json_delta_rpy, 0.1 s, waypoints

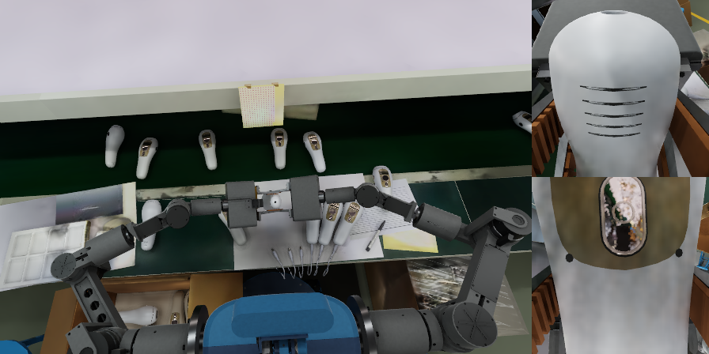R 392 -15 223, 10 94 -32, -94 -2 -35, 52. L 375 -17 261, 11 -96 -24, -92 0 -39, 47. Camera 22 14 1124, 46 -1 -89, -6 -100 -2

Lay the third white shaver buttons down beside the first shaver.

{"right": {"rotation": {"roll": 0.2, "pitch": 0.1, "yaw": -0.2}, "grip": 0.92}, "left": {"rotation": {"roll": 0.2, "pitch": 0.1, "yaw": -0.2}, "grip": 0.02}}
